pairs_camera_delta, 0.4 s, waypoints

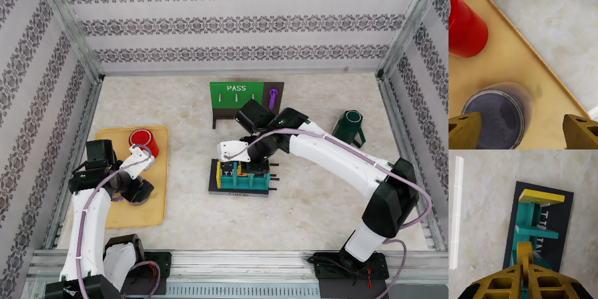R 53 44 877, -34 41 85, -10 -91 40, 4. L -247 89 920, 22 6 97, 79 57 -21, 62. Camera 963, -3 -51 -86

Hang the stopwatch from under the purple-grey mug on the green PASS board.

R: position x=-20 y=+8 z=-15 rotation rx=+16.6 ry=-17.6 rz=-8.1 grip=-4 | L: position x=+50 y=-6 z=-18 rotation rx=+1.3 ry=+14.4 rz=+18.9 grip=-1
